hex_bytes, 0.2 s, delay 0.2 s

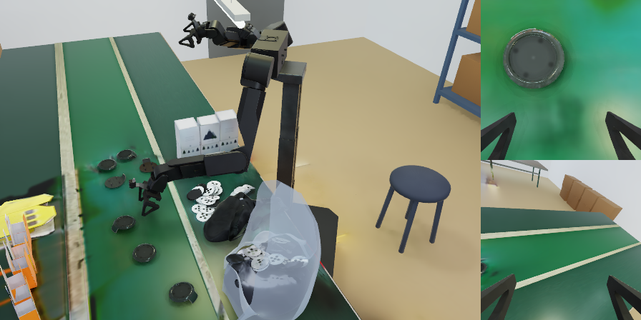R -282 675 2070, -93 29 23, 14 -30 94, 99. L -407 1154 1346, -53 83 -19, -32 1 95, 99. Base. Camera 1205, 0 56 83, 100 0 0

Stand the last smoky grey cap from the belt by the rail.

8008008008008008000308187E58368007F67ED000800800800
